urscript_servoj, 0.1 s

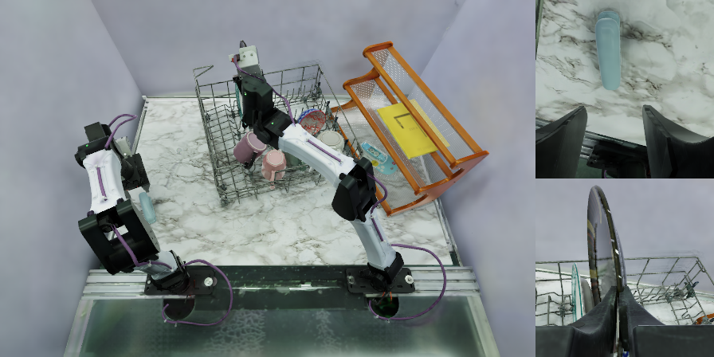R joints 48 130 128 5 45 -15, 519 70 349, 100 4 1, 3 -97 22, 5. L joints 28 85 71 -61 2 4, 248 434 145, 25 10 -96, 39 -92 1, 52. Camera -166 47 948, 49 -1 -87, -1 -100 1
servoj([0.8294, 2.2745, 2.2377, 0.0833, 0.7874, -0.2662]) # right
rq_move(240) # right
servoj([0.4874, 1.4827, 1.2447, -1.0590, 0.0424, 0.0722]) # left
rq_move(109) # left

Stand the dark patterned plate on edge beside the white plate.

servoj([0.8380, 2.2515, 2.2058, 0.0916, 0.8209, -0.2792]) # right
rq_move(255) # right
servoj([0.4871, 1.4776, 1.2492, -1.0682, 0.0388, 0.0734]) # left
rq_move(107) # left
